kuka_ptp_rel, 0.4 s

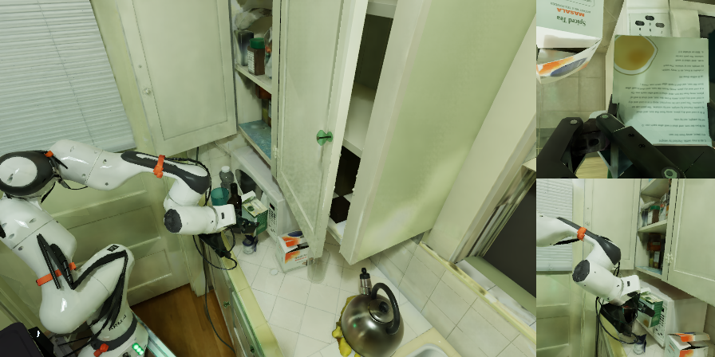R joints 107 41 -114 -154 130 150 -101, 513 -121 236, 83 -12 -54, 18 98 5, 73. Camera -77 -654 1006, 64 49 -59, 61 -79 1

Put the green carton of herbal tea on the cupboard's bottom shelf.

PTP_REL {A1 3.77, A2 -1.70, A3 0.72, A4 8.12, A5 -12.53, A6 6.52, A7 13.95}
GRIP(33.5)
